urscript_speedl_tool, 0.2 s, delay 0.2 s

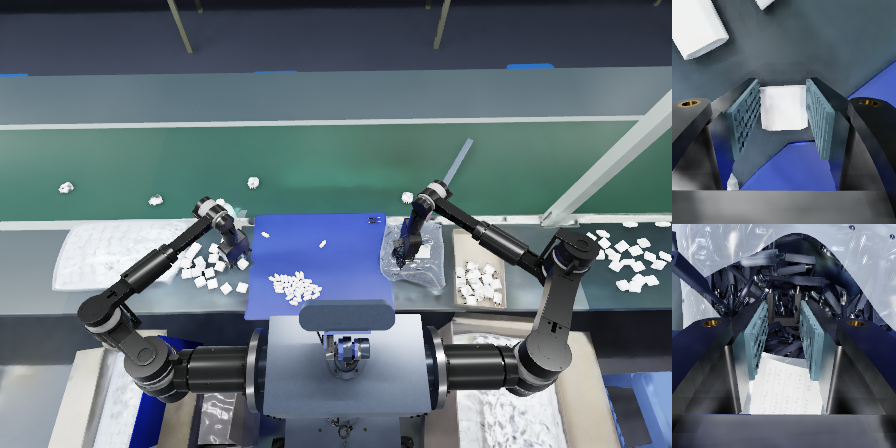R 234 1290 571, 0 100 0, -11 0 99, 22. L -367 1309 561, -11 99 9, 66 1 75, 33. Camera 1325, -1 88 48, 100 1 0

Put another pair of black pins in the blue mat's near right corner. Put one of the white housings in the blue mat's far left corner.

speedl(in_tool([0.004, 0.004, -0.081, 0.00, 0.00, 0.00]), a=5) # right
rq_move(214) # right
speedl(in_tool([0.009, 0.008, -0.078, 0.00, 0.01, -0.01]), a=5) # left
rq_move(173) # left
